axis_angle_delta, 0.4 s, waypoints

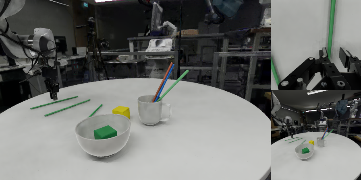R 619 311 33, -1 2 -100, 31 95 2, 29. Camera 57 -455 300, 86 43 -28, 44 -90 -4

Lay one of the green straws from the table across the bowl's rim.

position: 0.2 -0.5 -1.7; rotation: -0.88 -0.25 -0.40 1.4; gripper: 3.0
